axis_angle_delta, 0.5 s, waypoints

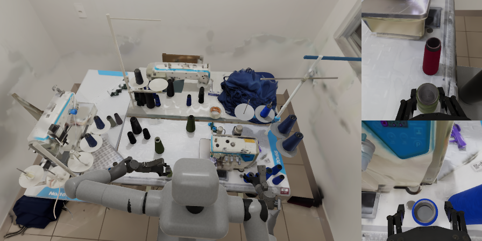R 273 -377 100, 72 7 -69, 10 -99 0, 70. L 272 156 98, 17 -79 -58, -98 -21 0, 37. Camera -134 49 1380, 52 3 -85, 7 -100 0

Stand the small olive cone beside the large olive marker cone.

right position: -0.8 -0.1 4.2; rotation: 0.20 -0.98 -0.02 3.7; gripper: 7.1
left position: 3.3 -1.2 2.6; rotation: 0.85 -0.44 -0.30 0.1; gripper: 1.5
